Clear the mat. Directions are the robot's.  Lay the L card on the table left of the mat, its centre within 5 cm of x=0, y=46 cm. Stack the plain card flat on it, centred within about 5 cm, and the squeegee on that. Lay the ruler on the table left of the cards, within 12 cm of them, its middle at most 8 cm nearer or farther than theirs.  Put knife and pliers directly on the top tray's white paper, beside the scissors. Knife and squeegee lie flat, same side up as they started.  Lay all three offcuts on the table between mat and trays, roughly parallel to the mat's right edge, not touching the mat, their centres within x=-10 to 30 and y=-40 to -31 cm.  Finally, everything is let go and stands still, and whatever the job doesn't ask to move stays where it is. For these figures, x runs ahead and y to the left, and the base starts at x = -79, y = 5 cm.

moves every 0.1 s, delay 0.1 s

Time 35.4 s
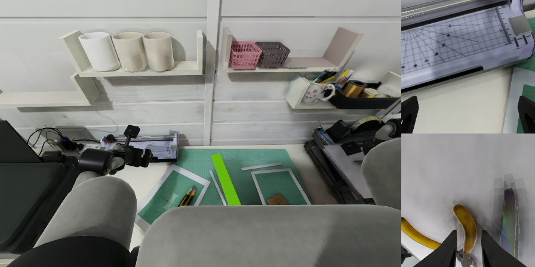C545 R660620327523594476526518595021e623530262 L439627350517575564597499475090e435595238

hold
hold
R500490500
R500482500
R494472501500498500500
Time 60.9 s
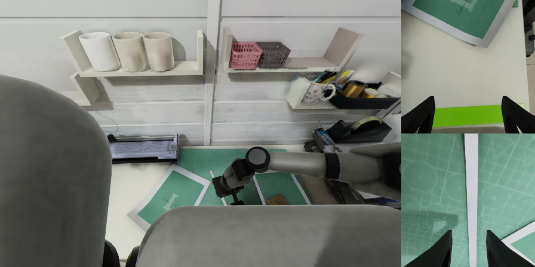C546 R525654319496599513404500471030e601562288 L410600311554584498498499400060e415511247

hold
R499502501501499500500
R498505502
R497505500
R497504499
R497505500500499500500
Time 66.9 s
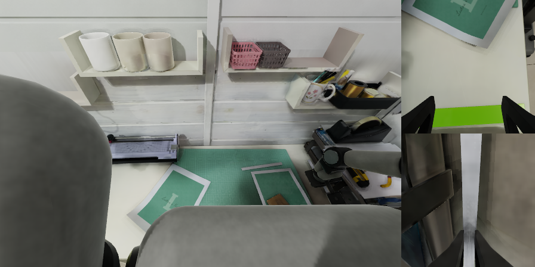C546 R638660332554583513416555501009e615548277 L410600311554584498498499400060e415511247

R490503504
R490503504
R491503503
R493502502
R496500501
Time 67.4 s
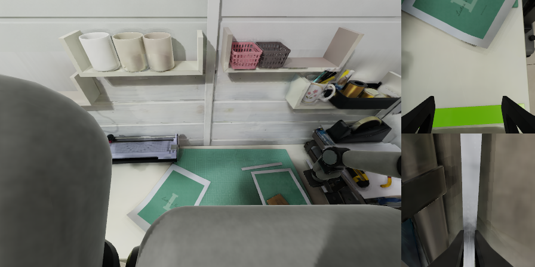C546 R637661333554583514416554501009e614548277 L410600311554584498498499400060e415511247

R497500501
R498500501
hold
hold
hold
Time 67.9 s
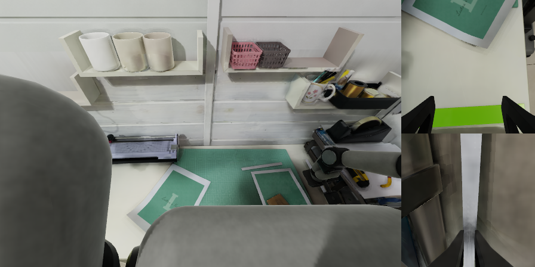C546 R636661333553584514416554500009e614548277 L410600311554584498498499400060e415511247

hold
R500499500500500499514
R500499500500500499511
R500499500500500500509
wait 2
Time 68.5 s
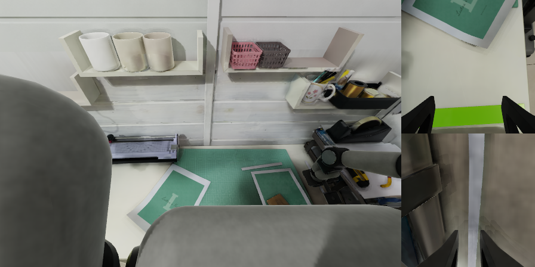C546 R636661334553584514416554500019e614548277 L410600311554584498498499400060e415511247

hold
R495491499
R489484500
R474475500
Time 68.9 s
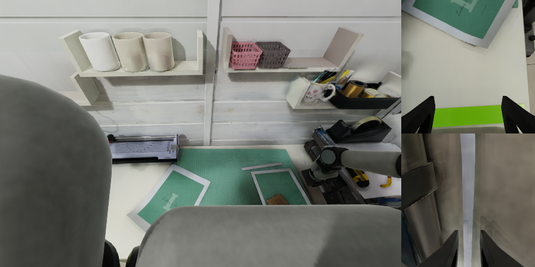C546 R633660334552584515415552501019e614547277 L410600311554584498498499400060e415511247

R467469498500502499500
R464477486501511503500
R470485476503519505500
R480493464505527506500
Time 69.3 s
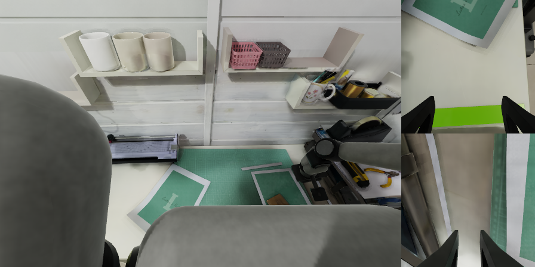C546 R617652332550586511413549511019e616541274 L410600311554584498498499400060e415511247

R482499458506531508500
R483502454506534509506
R483503452505534510506
R481502454505533510505
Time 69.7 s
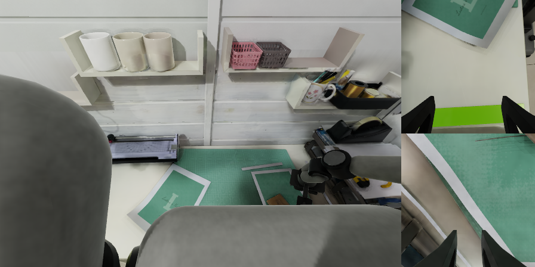C546 R608651316540592500423534554022e619536267 L410600311554584498498499400060e415511247

R480501456506533510500
R477502456507534510500
R478502456507534510500
R478502455506533511505
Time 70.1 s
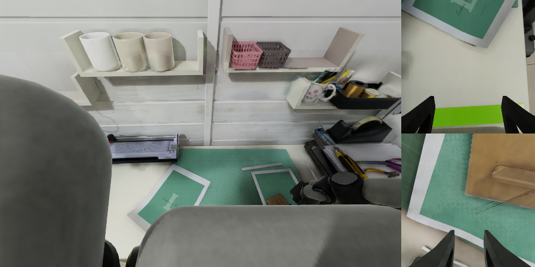C546 R599652302526596494450519584025e620533260 L410600311554584498498499400060e415511247

R478502456506533511505
R480501460506530509500
R481501463505527508500
R487501473504520506500
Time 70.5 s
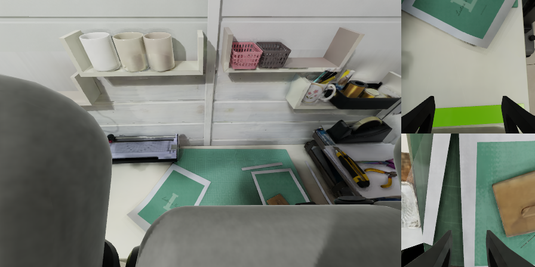C546 R590653285508600496492504600029e621531256 L410600311554584498498499400060e415511247

R493500481502514504500
R498499491501507502500
R499498496
R500498499
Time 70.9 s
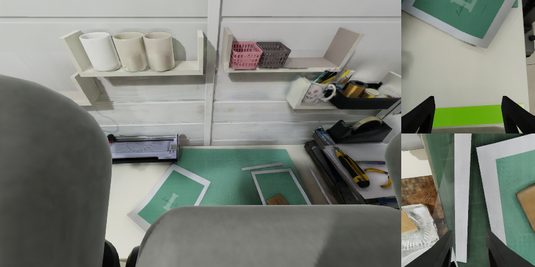C546 R586654277501600499513501599029e621531254 L410600311554584498498499400060e415511247

hold
hold
R498501499
R495504498
R496504498
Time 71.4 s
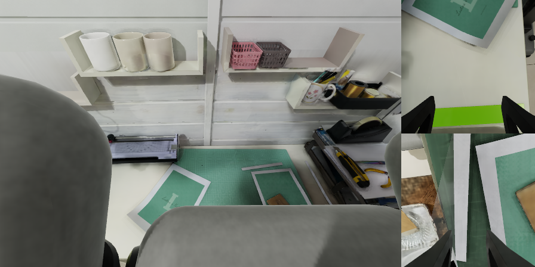C546 R586654277501600500513500599029e621531254 L410600311554584498498499400060e415511247

R496504499
R498505499500501499500
R498506499
R498506499500501500500
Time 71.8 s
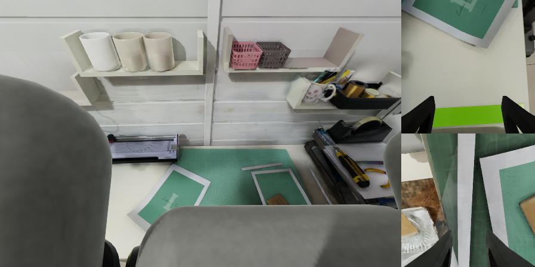C546 R583656277500600500514500599029e621534255 L410600311554584498498499400060e415511247

R498506500
R499506501500501499500
R498506502
R498507501500501499500e497506508
